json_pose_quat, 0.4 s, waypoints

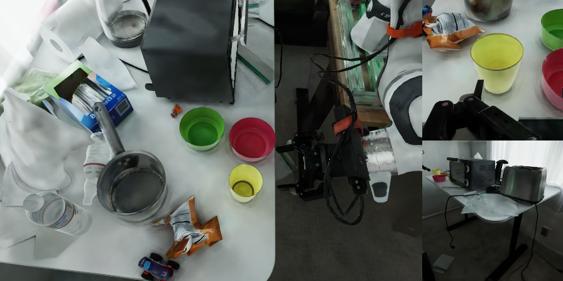R 549 -312 93, 6 -85 -52, -100 -5 -3, 88. Camera 793 -419 663, -46 -8 -88, -13 99 -2
{"arm": {"position": [0.549, -0.312, 0.093], "rotation": [0.328, 0.629, -0.605, 0.362], "gripper": 0.088}}

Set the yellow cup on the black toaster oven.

{"arm": {"position": [0.579, -0.362, 0.063], "rotation": [0.342, 0.634, -0.590, 0.366]}}
